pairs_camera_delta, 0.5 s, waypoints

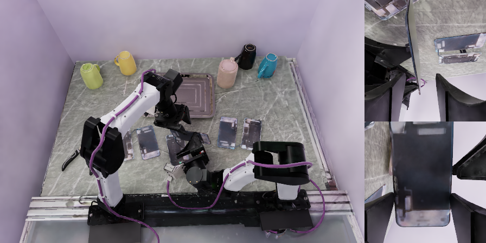R 53 75 940, -32 -71 63, -27 -57 -78, 77. L 10 20 923, 27 53 80, 34 -83 44, 43. Camera 965, -2 -51 -86

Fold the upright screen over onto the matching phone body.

R: position x=+4 y=-3 z=-4 rotation rx=+0.5 ry=+0.1 rz=+0.5 grip=-41 | L: position x=+3 y=+13 z=+7 rotation rx=-2.4 ry=-1.2 rz=-0.7 grip=-1
